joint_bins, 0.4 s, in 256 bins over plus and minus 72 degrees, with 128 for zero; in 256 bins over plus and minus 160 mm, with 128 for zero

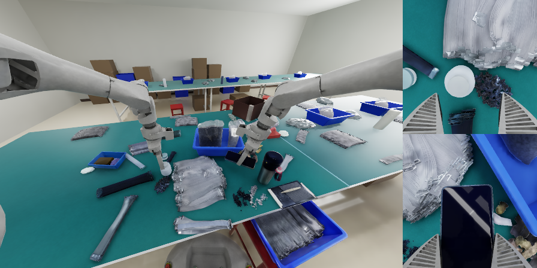R joints 72 -45 -138 -102 83 -47 24, 523 -192 130, 10 19 -98, 88 -48 0, 79. L joints -74 45 140 -103 -65 54 -38, 495 272 131, 0 0 -100, -92 -39 0, 91. Base. Camera 52 26 628, 82 2 -57, 2 -100 -1

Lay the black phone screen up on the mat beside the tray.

144 137 134 136 139 103 138 145 128 128 128 128 128 128 128 195 128 128 128
